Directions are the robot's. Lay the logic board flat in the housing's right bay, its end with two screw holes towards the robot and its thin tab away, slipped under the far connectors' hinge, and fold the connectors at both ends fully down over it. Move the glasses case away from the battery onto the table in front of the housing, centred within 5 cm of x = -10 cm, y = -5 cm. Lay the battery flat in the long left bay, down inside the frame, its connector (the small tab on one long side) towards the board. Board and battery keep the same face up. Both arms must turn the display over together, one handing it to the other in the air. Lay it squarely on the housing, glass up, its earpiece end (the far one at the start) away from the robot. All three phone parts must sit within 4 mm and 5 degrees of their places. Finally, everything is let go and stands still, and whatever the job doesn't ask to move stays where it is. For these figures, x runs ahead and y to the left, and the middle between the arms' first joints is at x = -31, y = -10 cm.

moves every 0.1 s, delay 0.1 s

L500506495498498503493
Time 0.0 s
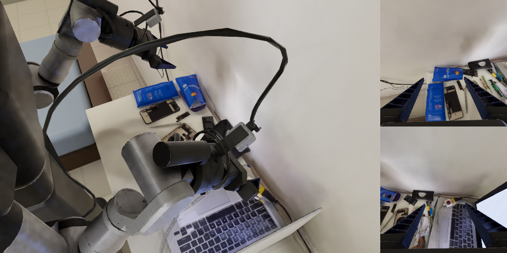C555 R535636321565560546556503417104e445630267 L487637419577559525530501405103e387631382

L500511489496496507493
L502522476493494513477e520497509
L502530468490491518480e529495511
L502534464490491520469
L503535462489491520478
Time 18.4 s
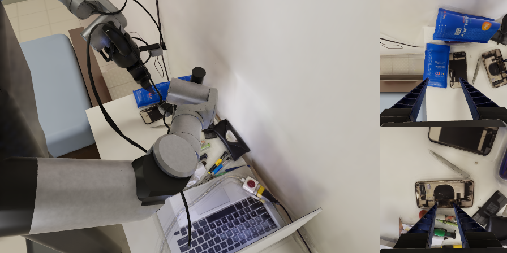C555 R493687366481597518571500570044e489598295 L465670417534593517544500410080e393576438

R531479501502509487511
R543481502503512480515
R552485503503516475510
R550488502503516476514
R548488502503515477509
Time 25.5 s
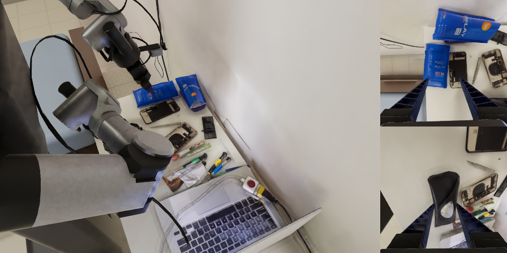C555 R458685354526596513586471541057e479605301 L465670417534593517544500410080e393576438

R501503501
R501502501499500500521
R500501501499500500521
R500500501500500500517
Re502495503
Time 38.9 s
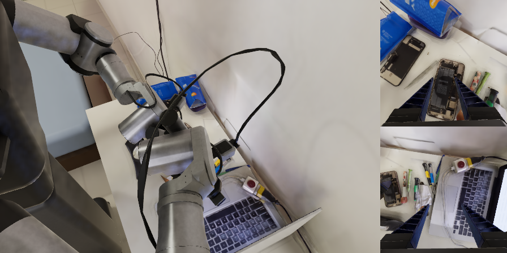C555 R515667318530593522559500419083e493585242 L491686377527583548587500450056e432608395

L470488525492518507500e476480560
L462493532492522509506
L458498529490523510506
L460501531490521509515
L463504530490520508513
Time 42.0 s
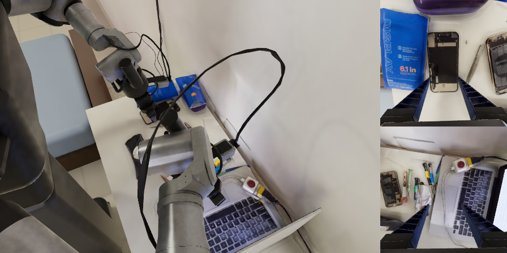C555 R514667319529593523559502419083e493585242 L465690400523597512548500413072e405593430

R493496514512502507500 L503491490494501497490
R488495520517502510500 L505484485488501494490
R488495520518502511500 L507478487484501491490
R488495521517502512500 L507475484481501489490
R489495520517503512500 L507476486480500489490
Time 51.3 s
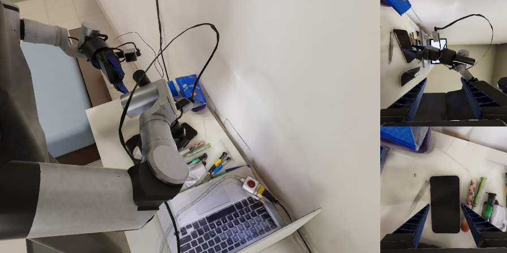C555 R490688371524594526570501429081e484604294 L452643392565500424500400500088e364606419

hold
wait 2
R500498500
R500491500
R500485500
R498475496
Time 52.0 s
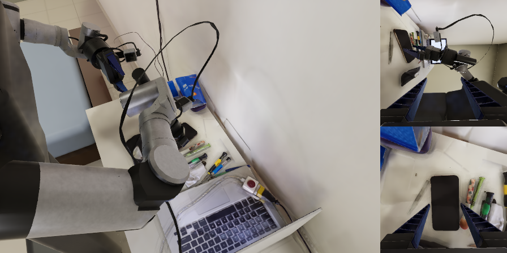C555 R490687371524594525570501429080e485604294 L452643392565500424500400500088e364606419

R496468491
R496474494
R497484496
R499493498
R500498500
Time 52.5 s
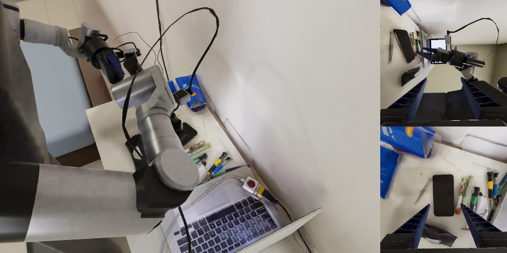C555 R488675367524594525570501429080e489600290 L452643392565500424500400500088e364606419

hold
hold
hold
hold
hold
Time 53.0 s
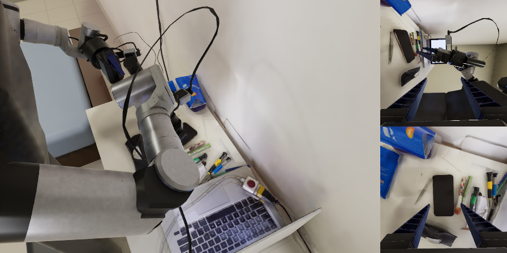C555 R488675367524594526570501429080e489600290 L452643392565500424500400500088e364606419

hold
hold
hold
hold
hold
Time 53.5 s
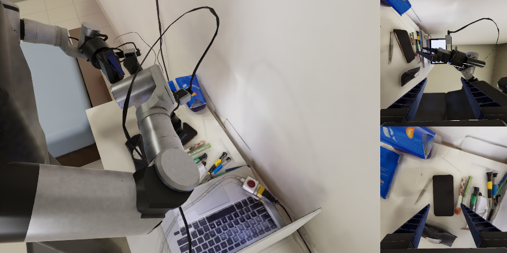C555 R488675367524594526570501429080e489600290 L452643392565500424500400500088e364606419

hold
hold
hold
hold
hold
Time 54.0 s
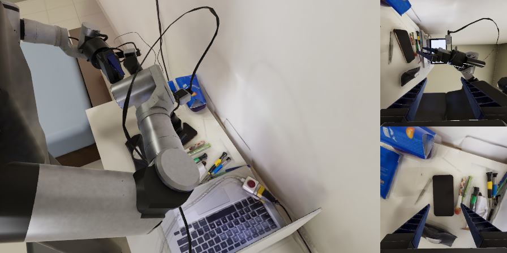C555 R488675367524594526570501429080e489600290 L452643392565500424500400500088e364606419

done
